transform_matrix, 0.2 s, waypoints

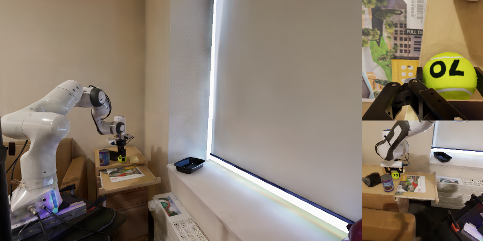R 688 246 24, 3 0 -100, 50 87 1, 65. Camera -374 -823 518, 88 45 -12, 46 -89 2
matrix: -0.867 0.497 0.033 0.688 0.497 0.867 -0.003 0.246 -0.030 0.014 -0.999 0.024; gripper: 0.065

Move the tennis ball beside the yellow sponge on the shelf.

matrix: -0.855 0.517 0.029 0.695 0.517 0.856 -0.024 0.249 -0.037 -0.006 -0.999 0.021; gripper: 0.025
